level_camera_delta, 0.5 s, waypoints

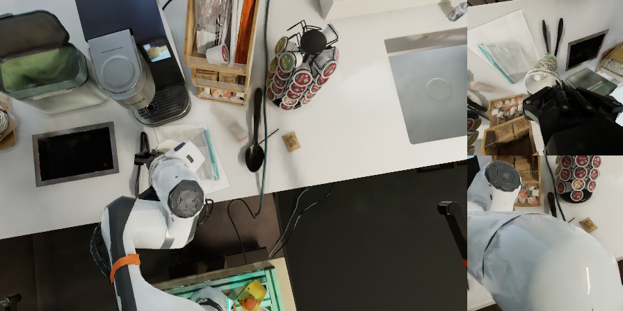R -221 836 121, -39 84 37, -91 -42 0, 8. Camera 1028, 0 99 14, 100 0 0

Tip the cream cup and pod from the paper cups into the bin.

R348496496500500558500
